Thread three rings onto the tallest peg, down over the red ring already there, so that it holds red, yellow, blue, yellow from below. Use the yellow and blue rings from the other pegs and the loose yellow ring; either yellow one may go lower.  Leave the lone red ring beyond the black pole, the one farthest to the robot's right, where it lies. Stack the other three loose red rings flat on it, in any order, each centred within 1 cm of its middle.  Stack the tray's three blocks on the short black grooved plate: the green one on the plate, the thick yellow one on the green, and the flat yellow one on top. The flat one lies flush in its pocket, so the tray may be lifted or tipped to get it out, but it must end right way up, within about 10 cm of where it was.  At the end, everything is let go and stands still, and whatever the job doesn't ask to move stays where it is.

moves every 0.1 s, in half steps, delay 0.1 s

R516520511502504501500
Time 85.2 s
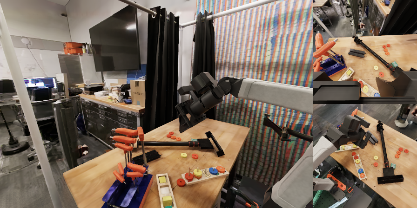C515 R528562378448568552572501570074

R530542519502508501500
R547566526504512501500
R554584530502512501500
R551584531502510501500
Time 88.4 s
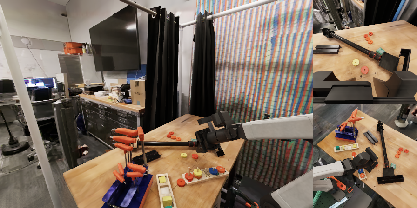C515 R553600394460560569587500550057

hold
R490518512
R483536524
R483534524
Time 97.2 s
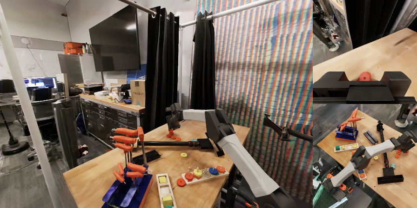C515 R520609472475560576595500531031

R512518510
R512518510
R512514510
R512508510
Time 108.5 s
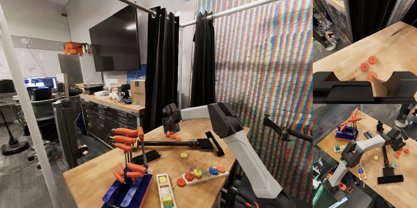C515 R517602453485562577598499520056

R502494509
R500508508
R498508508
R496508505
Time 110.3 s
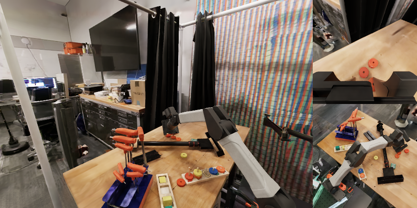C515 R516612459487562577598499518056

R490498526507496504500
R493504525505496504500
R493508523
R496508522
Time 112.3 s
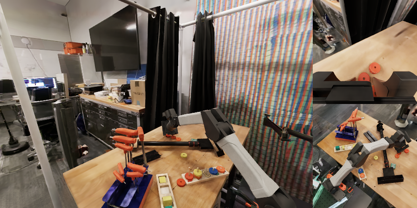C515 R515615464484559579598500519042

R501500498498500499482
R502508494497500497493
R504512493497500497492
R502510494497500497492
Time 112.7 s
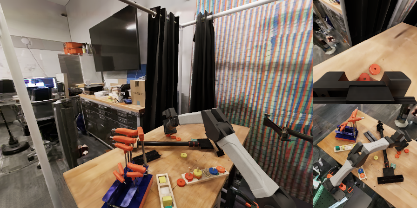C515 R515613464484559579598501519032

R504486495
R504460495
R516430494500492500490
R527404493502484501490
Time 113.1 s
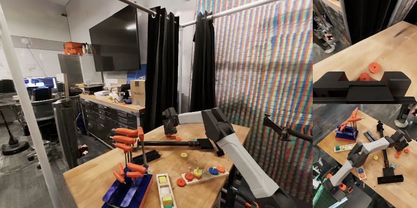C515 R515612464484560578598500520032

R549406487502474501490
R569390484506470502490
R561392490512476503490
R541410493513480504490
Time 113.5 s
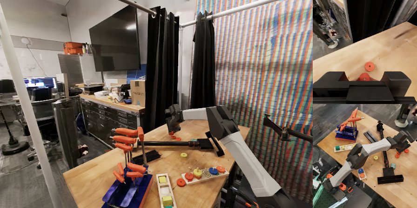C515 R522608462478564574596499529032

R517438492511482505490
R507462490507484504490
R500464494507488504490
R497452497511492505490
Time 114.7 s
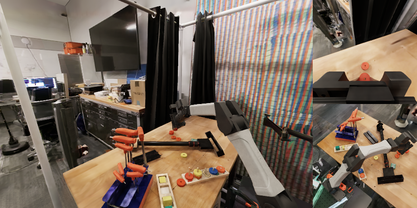C515 R527599461469561573592500538032

R500506500
R499518496
R499518496
R499514498
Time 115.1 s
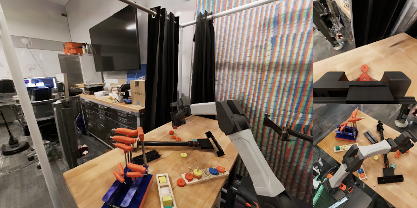C515 R527597462469558575592500538032

R499512498
R499512498
R499512498
R499512498
R501512498
R499512498
R494518513
R488524528
R482536543
R481546545
R487550532493500496490
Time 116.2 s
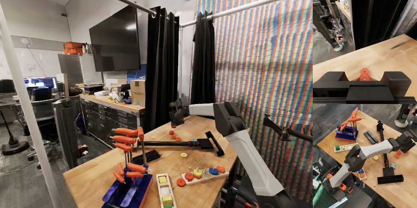C515 R525598468468556577592500538031

R492548523491500495490
R493542517493500496490
R494534515493500496490
R495532511495500496490
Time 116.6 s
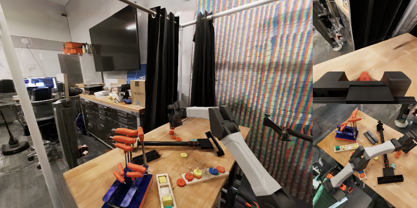C515 R523603471469557576592500538031

R497532510495500496490
R498536506495500496490
R498536508494500498490
R498536508
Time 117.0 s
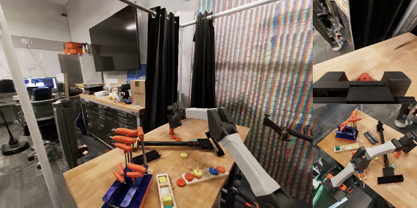C515 R523606472469558575592500538031

R498530508
R498522506
R498516506
R498512506
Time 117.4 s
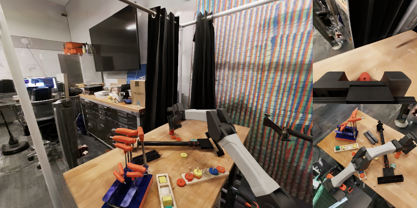C515 R522608472469559575592500539031

R498510506
R499512504
R502514499
R503512497
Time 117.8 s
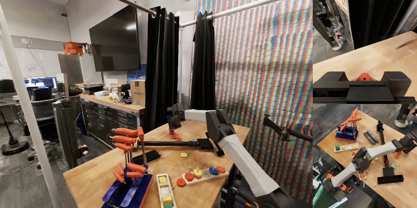C515 R522608474469558575592500539031

R503508497
R503506497
R502504499
hold
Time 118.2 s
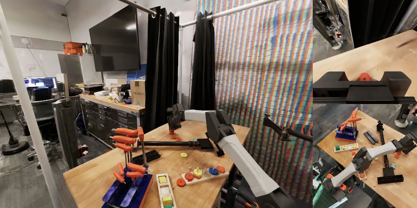C515 R522609473469559574592500539031

hold
R500500500500500500525
R500498500500500500525
R500498500500500500519
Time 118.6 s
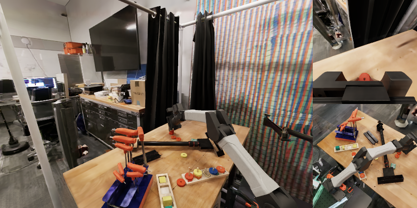C515 R522609473469560574592500539057

hold
R505478489
R510458480
R514436466
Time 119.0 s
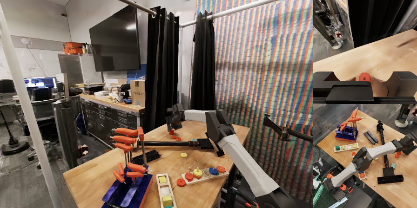C515 R522610473469560574592500539056

R518412457
R531394449506490502500
R539384449511480505500
R550394439513470504500
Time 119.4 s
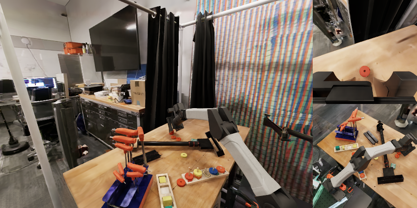C515 R526607465468565569591501542056

R554410441515462504500
R539424449517464505500
R528428446519460505500
R519426439522458504500
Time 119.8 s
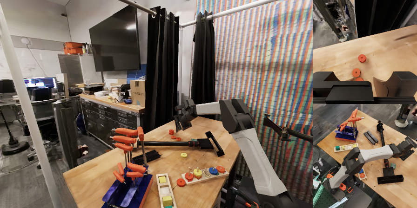C515 R537603455458567562584503553056

R515426440522460504500
R517422438524458505500
R523424434523458507500
R521434433520460504500
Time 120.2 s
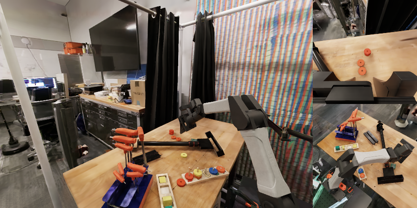C515 R541599444446565554573504568056

R521440425518460503500
R520448414516458502500
R517460409510460501500
R519464404508460500500
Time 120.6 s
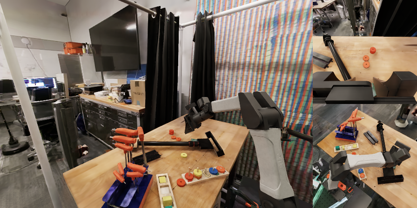C515 R546594434437562546561503580056

R518466399508460500500
R516470401508462500500
R513472396508460500500
R512474393508458500500
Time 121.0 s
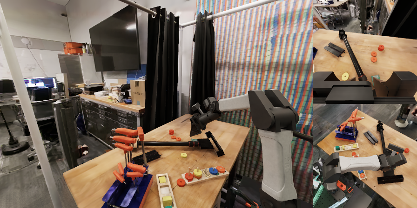C515 R549593424430561537548503588056

R510480397508460500500
R508484392506460500500
R505486387506460500500
R501488392506462500500
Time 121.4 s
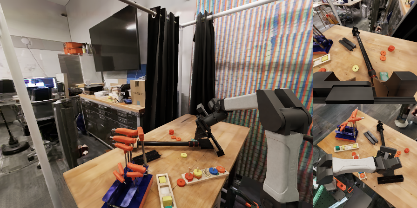C515 R551591411424561524532502595056

R496490389506462502500
R492492390508462502500
R491494393506462502500
R482498393508460502500
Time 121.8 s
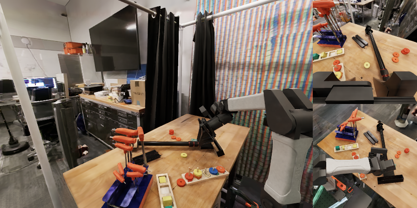C515 R551592397421561510515503599056

R474500393508460502500
R470504394508462500500
R462506398508460502500
R458510407510460503500
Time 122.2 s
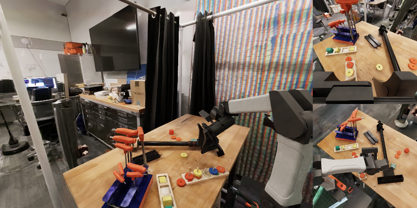C515 R548594382421561494495503600056

R457512417510464503500
R455516425508466502500
R455512437510472503500
R458512451510476503500
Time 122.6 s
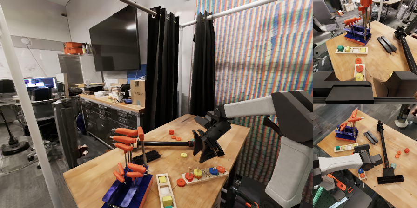C515 R541597372423560481479505598056

R466508465511482505500
R470504481515484506500
R470502487515486506500
R472504488515486506500
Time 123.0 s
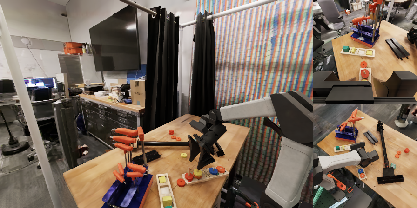C515 R536599366426560472469506595056

R474506490513488506500
R477508492511490505500
R479510492511490505500
R479512492509490505500
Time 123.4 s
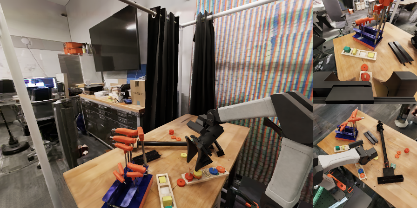C515 R534599364426560470464504593056

R479514492507492504500
R483512493507492504500
R487510496507496504500
R490508497507496504500
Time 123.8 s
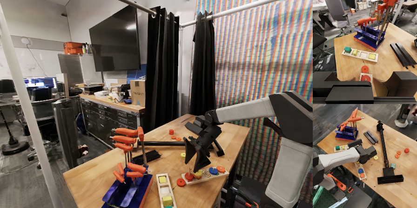C515 R532600363427560468462503592056

R492508498507498504500
R492508498507498504500
R492508498507498504500
R494502500505498504500
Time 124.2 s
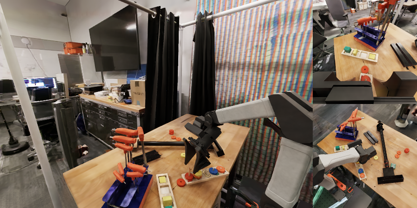C515 R532602362427560467461502592056

R495496503505498504500
R497494503
R498494501
R500494500
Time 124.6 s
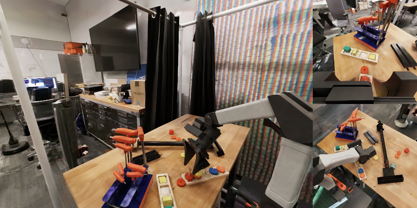C515 R531602363427560468460501592056

R501494498
R501494498
R501494498
R501496498
hold
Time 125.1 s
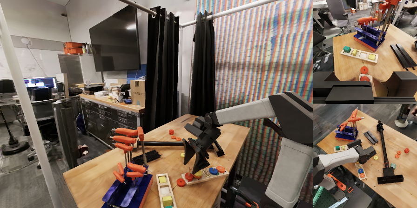C515 R531601363426560468460500592056

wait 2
R488516492
R474532489
R476532489
R474536495
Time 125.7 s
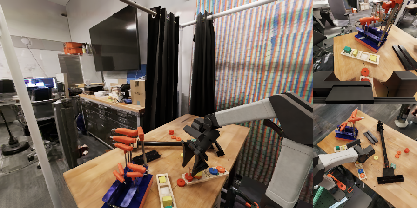C515 R529603360427560466458500591056

R476534506502506499500
R476538506502506499500
R479538507502506499500
R487538511503508497500
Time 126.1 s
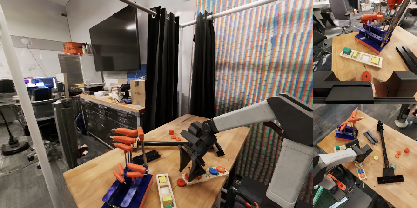C515 R525607358426559466457499590056

R490536512501508496500
R493534510502506494500
R495534511502506494500
R497538510500506492500
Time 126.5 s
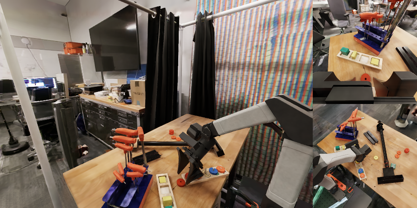C515 R523609358425558467458497591056

R500544508498506491500
R502540509498506491500
R504538509499506489500
R506532508497506489500
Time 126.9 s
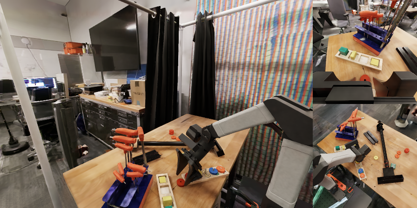C515 R522611358425557468458496591056

R506530508497506489500
R508532508497506489500
R508532508497506489500
R507526506498504491500
